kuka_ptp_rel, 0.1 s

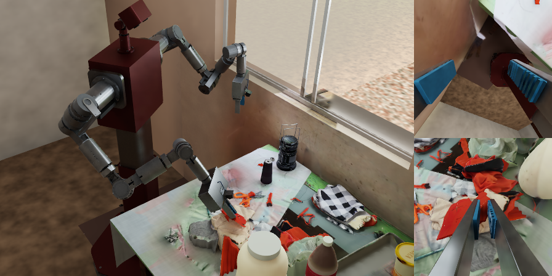R joints 140 -78 47 83 23 -85 -147, 544 -290 155, 56 8 -83, 14 -99 0, 11. L joints -121 -77 110 -117 -33 138 -39, 367 389 192, 1 -1 -100, 2 -100 1, 74. Camera 881 -1473 1324, -28 77 -56, 94 34 0

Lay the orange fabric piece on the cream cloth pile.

R: PTP_REL {A1 -0.55, A2 0.20, A3 -0.10, A4 -0.27, A5 -0.17, A6 0.85, A7 -0.09}
R: GRIP(0.0)
